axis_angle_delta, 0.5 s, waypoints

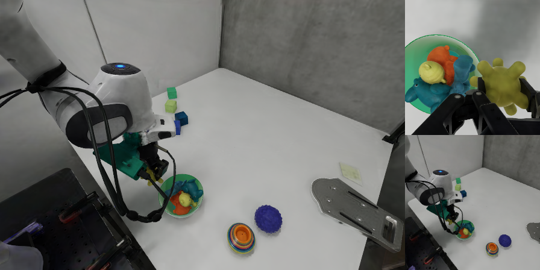R 377 3 161, -1 0 -100, -22 97 1, 44. Camera 243 -339 650, 53 49 -69, 69 -72 1

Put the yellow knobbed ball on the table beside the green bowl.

position: 0.0 7.5 -6.3; rotation: -0.16 -0.44 -0.88 0.9; gripper: 0.5
